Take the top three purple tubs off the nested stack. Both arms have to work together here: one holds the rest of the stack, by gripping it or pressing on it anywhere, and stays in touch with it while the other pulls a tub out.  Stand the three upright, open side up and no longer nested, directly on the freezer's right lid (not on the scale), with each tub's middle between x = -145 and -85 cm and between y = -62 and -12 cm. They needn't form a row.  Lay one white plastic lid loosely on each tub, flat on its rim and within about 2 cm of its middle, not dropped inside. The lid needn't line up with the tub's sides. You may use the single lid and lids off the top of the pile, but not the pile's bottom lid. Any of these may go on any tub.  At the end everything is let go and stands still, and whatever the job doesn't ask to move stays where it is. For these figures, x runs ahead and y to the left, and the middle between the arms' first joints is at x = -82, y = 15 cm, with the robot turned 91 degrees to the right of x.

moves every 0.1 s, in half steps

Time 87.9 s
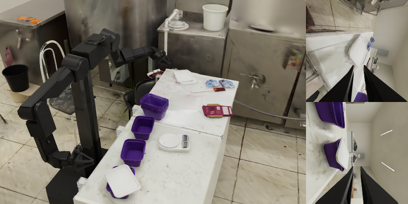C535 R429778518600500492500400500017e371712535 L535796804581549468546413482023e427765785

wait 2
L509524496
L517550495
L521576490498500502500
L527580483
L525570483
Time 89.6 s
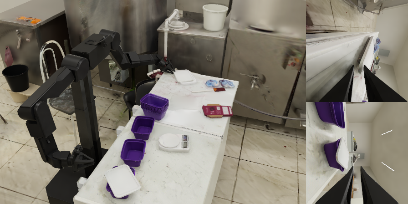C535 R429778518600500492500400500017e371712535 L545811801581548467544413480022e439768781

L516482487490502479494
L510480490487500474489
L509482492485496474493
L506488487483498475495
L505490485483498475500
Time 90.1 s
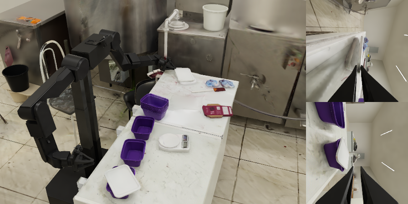C535 R429778518600500492500400500017e371712535 L547803801589527463523404486009e440770779

L504498491487496486495
L504506489491498496494
L504508487496500499495
L506508489
L506508489
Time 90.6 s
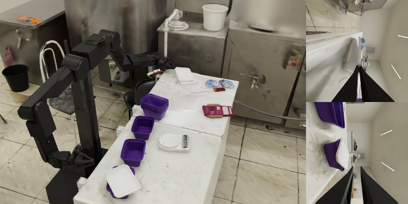C535 R429778518600500492500400500017e371712535 L547803801590522463520403489004e440771778

L504508489496500499504
L502508489
L501508492
L499506496
L500504498
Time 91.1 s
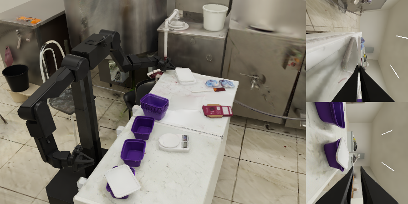C535 R429778518600500492500400500017e371712535 L547803800591521463519402490004e441772777

L500504498
L500504498
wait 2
R520498523 L499478496497500494500
R538494544 L499452496494500487500
R533490537 L499454496498502486500
R539486538503496495500 L505442481502506487500
R547490544 L504438465500510490500
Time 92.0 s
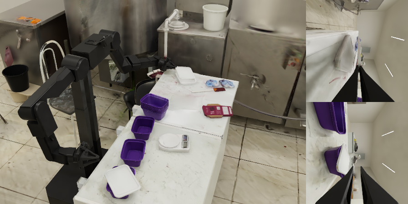C535 R435779526600502492502400501017e371712535 L548798796591514461514401497004e440774775

R557482557503496495500 L501426451501514486500
R541482537503498495500 L498446468502510489500
R544480539503498493506 L498448466503510491500
R553482545501498496506 L496444456503512491500
R563474558503496493500 L497434440502516489500
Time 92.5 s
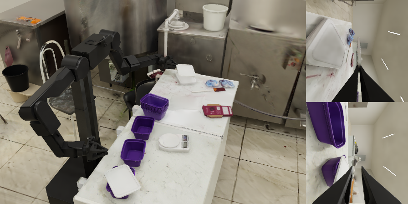C535 R445778537600504495504400502022e372712535 L549787786588507453508400498004e437776773

R546476541503498493500 L498448456503512491500
R545480545505498493500 L498450454504512491500
R552484552 L498452443503514493500
R564476564504496491500 L497444427501518492500
R549474548504496491500 L496456446503514493500
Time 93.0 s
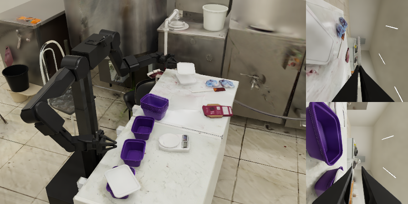C535 R454776547600503496503400502022e372713535 L549778776584503446503400500004e436777771

R545478545505498493505 L498460443505512493500
R550480550501498496505 L498462433503514495500
R562474564505494493500 L497458417501518494500
R547474548505496493500e499528504 L499462439501514494500
R545474547503496493500e499530504 L499468439503512493500
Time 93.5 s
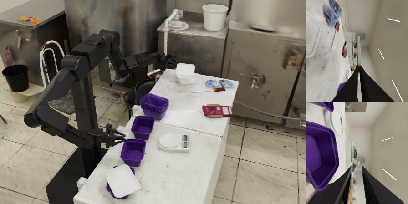C535 R465773558600502498502400502026e374719535 L548773762578502437502400500004e436779769

R546482551 L501470429503514493500e511512480
R551486568506496497500 L502468410503518493500e514516475
R544478551505496493500 L502468435501512492500
R545470547503496491505 L501472437503510493500
R550476550501496494505 L502478431503512495500
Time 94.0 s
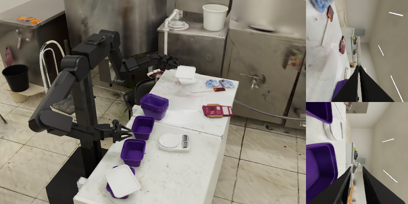C535 R474774569600504499504400502029e376726537 L549771747573501431502400501004e438781765

R561470566505494493500 L502476408503516493500
R546472551505496493500 L500476433503512493500
R543470545503496491500 L499476437503512493500
R550476550501496496500 L500480431503512495500
R560470564503496493500 L502478412501514496500
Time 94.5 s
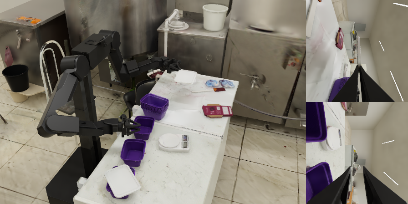C535 R485772580600504500504400502030e382736539 L549770731566501425502400501004e441783761

R544468551504496491500 L498478433501512494500
R541474547503494493505 L499476437503512493500
R546480551500496498505 L500478433503512495500
R558472561501496494500 L499476413503514493500
R541472556505494493500 L497478436503510493500
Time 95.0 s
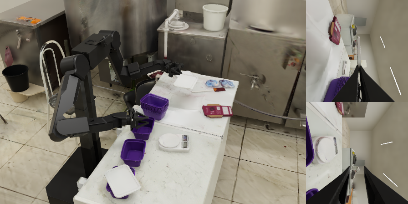C535 R496769591600501502501400501034e391746542 L550769716560501420502400500004e445785756

R537480550503494495500 L497480438501512494500
R544482553 L500478433501512494500
R556476561e558544528 L501478414501514496500
R544478553503494495500e545536524 L497482438501510496500
R540482542502496498506 L495478440501510494500
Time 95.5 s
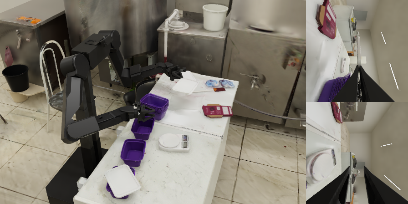C535 R504768604600502506502400500035e402755548 L550769701553501415502400501004e449786750

R549482536498498498506 L498480433503512493500
R560476550 L497476413501516494500
R543478547503496495500 L497480438501510496500
R533486537 L498484443501510496500
R532492529 L499486437501512496500
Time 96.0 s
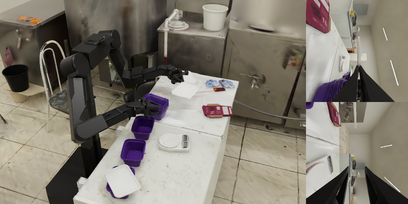C535 R513766612600501506501400500039e412759553 L550767687546501411501400500004e454787745

R541488535 L500482419499514496500
R531484537501496496500 L500488441500510498500
R516490520 L498494445502508498500
R507496503 L501494439502510498500
R506494499 L500490419500514498500
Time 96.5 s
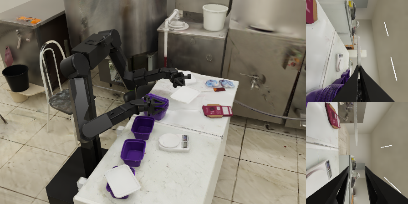C535 R517765617600500507500400499039e417761556 L550766671538500408500400500004e460787738

R504492499 L502490441502510498500
R504492499 L500494445502508498500
R504494499 L502496445502508498500e523496467
L500492433500512498500
L500488443500510498500
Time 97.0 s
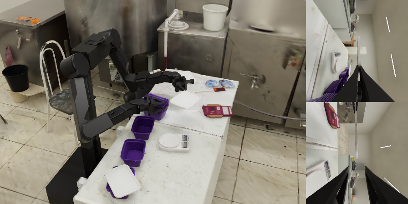C535 R518764617600500507500400499039e418761556 L551765657533499405500400501004e466786730

L501494471
L500496480502504498500
L500496476
L499494472500504498500
L498492476500506498500
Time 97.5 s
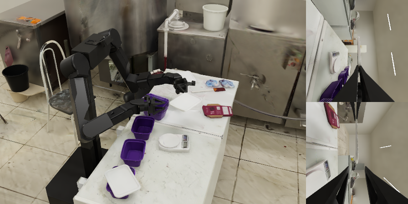C535 R518764617600500507500400500039e418761556 L551765650529499404500400501004e469785727

L499496482
L501494484
L499494482502504498500
L498494480
L502494487
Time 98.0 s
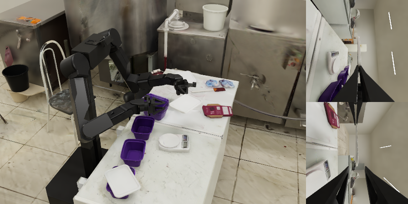C535 R518764617600500507500400500039e418761556 L551765647527500404501400500004e470784725

L499494494
L498494498
L500494498
L498494498
L498494498
L500494500
L500494502
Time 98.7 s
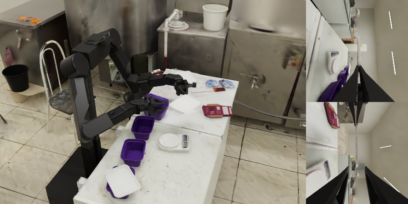C535 R518764617600500507500400500039e418761556 L551765646526500403501400500004e471784724

L500496502
hold
hold
R515502505500502500500
R526504510500504500500
R531504513500504500500
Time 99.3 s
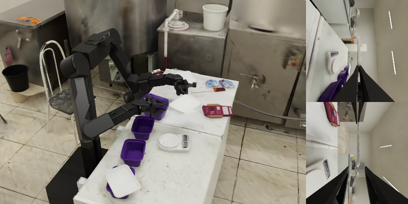C535 R520765616600500505500400501039e419760556 L551765645526500403500400500004e471784724

R524500518
R521498513500502500500
R518500507
R518498511
R518498509
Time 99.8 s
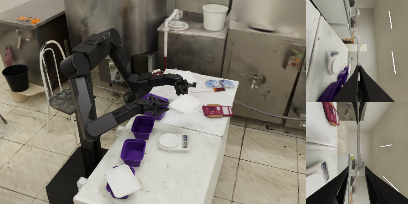C535 R525765617600501503501400501039e423761559 L551765645526500403500400500004e471784724

R518498509
R518496507
R512496508502500500494
R505496507502500500494
R502498510502498500488
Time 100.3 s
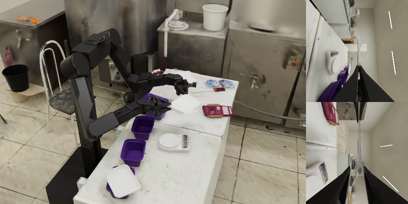C535 R527765617600501503501400502033e425761560 L551764645526500403500400500004e471784724

R502496510504498499488
R501496508502500500488
R501498508502500500488
R501498508502498500490
R501500504502500500492
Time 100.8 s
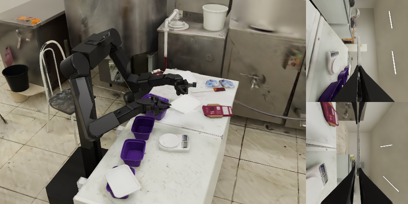C535 R527765618600500503500400501007e425762560 L551765645526500404500400500004e471784724

R500502502500500500495
hold
hold
hold
R500502500500500500504
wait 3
L500498500500500500519
L500498500500500500519
L500500500500500500513
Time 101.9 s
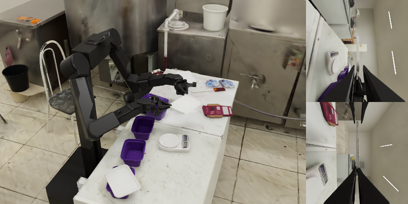C535 R528765618600500503500400501005e426762560 L551764645527500404500400500021e471784725

hold
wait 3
L495502529
L488504559
L494502558
R481502487500502500500 L513516571507486503500
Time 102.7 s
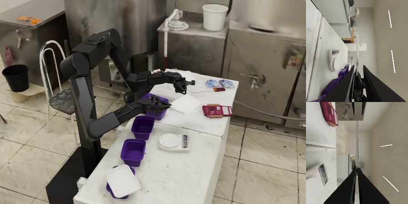C535 R528764618600500503500400501005e425762560 L550764652526500403500400500021e469785729

R465506474500504500500 L523518569507482507500
R452512470500504500500 L525520581509480506500
R466518471 L519516562507484505500
R460514471500504502500 L523516559507484505496
R449508463500506500500 L527520562507480507500
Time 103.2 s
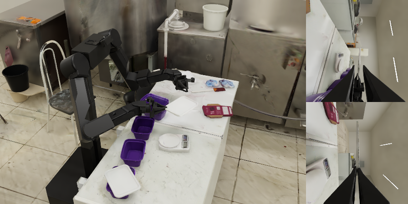C535 R521766614600500502500400500005e419761557 L554767663535505407505400496020e467785734

R432516451500508502500 L535528581512476508500
R452514458498506502500 L526524566509482506500
R455508465500506500500 L525522562509482506500
R448506461500506498500 L530526566510478510500
R435516455500506500500 L535530581510476510500
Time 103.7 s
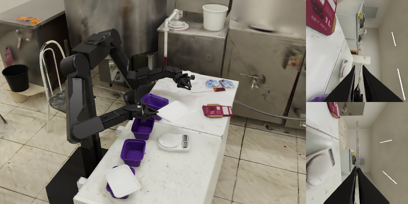C535 R507769604600499496499400499005e405759551 L562772677551515415514401491017e466784738

R450516458498506502500 L527522568507482507500
R453510464498506502500 L526528566510482508495
R446504461500506498500 L529538572510478512495
R435514455498508500500 L535540583510474512500
R452518460497508505500 L527530568510482508500
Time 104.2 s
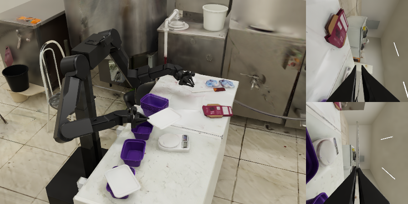C535 R494772594600500491500400500005e392753546 L568776691562524425521403487012e466783742

R455510465498506502500 L526530564508482511500
R446504461502506498500e445476490 L532532574510478512500
R432516451498506502500e435468487 L537530583510476512500
R450518460497506505500 L530522568507482507500
R455510465498506500500 L534514565507482507500
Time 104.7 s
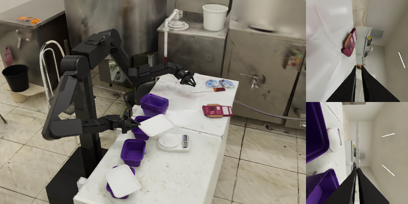C535 R483774585599500486500400499005e381747544 L573784704569535437532407484012e467782745

R450506460500506498500 L537518571508478509500
R437520452497506505500 L543518582510474508500e521488504
R452518458495506505500 L532514567507480507500
R456516459496506503500 L529514560503482508495
R447514455498508500500 L533518569508480509495
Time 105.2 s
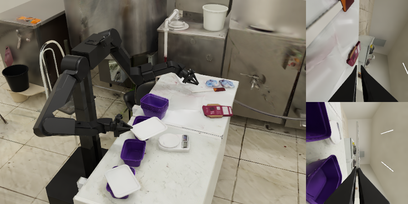C535 R473775579599499483498400498005e375741542 L580788715575542449539409484009e469780746

R436524447495508505500 L540520586510476510500
R451522456495506505500 L532512567507480507500
R456518459496506503500 L530514564505480507500
R447516457496508501500 L530522568508480511500
R436524447495508505500 L537524583508476513500
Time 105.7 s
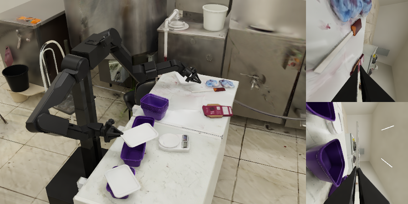C535 R459779568597498477498400498005e369734540 L588794731579551467549414485005e475776747

R454520458495506505500 L530512568505480507500
R473530472495504505500 L524514565505482507495
R483536485 L520524564506482509495
R483544485 L521522569506482509500
R486542490 L520512564505484507500
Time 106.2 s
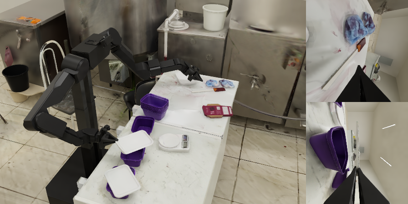C535 R454784562597499474499400500005e368732540 L593798744579558480556418487000e480772749

R489528496 L514506542503490506500
R491516497 L500506533500494502504
R492510501 L492508532
R492510501 L488508535
R492510501 L486510535502494502500
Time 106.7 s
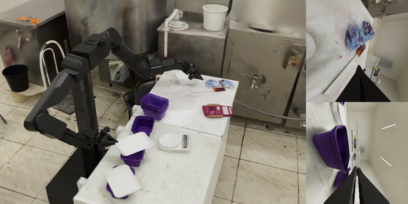C535 R453786561597499474499400501005e368733541 L594798748580558483557419489000e481771750

R492510501 L484514533503494504500
R496508501 L485510527
R498504502 L487504529
L488504533
L491502528
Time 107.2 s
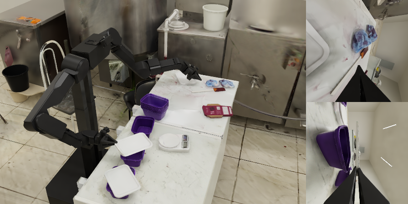C535 R452787562597500474500400501005e367734541 L591801751579560485559420489000e479771751

L494500521
L497498515
L497498515
L497498515
L496498513
L497500509
